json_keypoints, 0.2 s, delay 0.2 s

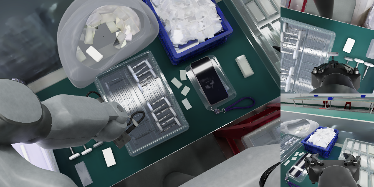R 300 -449 216, 75 34 -57, 41 -91 0, 89. L 304 135 60, 1 0 -100, -26 97 0, 5. Camera 170 102 1144, 18 -9 -98, -46 -89 0
{"right": {"points": [210.4, -489.1, 284.7, 277.9, -398.8, 216.2, 322.4, -498.7, 215.8]}, "left": {"points": [303.3, 135.7, 179.5, 300.9, 147.3, 59.5, 307.2, 123.5, 59.6]}}

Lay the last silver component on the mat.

{"left": {"points": [313.6, 151.8, 169.0, 312.8, 161.9, 49.1, 314.3, 142.0, 49.0]}}
